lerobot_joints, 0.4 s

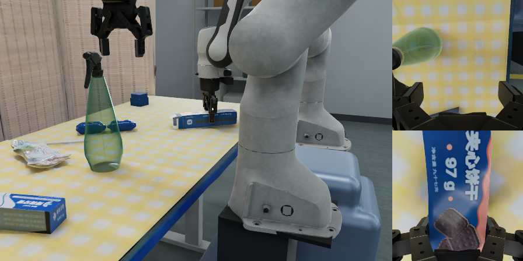R joints 1 3 -5 -164 -1 166 94, 348 -278 33, -1 -1 -100, -62 79 0, 52. L joints 0 -40 0 -152 0 113 44, 336 255 305, 0 0 -100, -100 -2 0, 85. Camera -147 881 355, 41 -87 -28, -90 -43 0
{"right_j1.pos": 0.8, "right_j2.pos": 2.9, "right_j3.pos": -5.2, "right_j4.pos": -164.3, "right_j5.pos": -1.1, "right_j6.pos": 166.4, "right_j7.pos": 93.5, "right_grip.pos": 61, "left_j1.pos": 0.4, "left_j2.pos": -39.8, "left_j3.pos": 0.3, "left_j4.pos": -152.3, "left_j5.pos": 0.5, "left_j6.pos": 112.6, "left_j7.pos": 44.3, "left_grip.pos": 100}

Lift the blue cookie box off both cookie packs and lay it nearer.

{"right_j1.pos": 0.2, "right_j2.pos": 3.8, "right_j3.pos": -4.0, "right_j4.pos": -164.6, "right_j5.pos": 2.9, "right_j6.pos": 168.5, "right_j7.pos": 90.1, "right_grip.pos": 60, "left_j1.pos": 0.4, "left_j2.pos": -39.8, "left_j3.pos": 0.3, "left_j4.pos": -152.3, "left_j5.pos": 0.5, "left_j6.pos": 112.6, "left_j7.pos": 44.3, "left_grip.pos": 100}
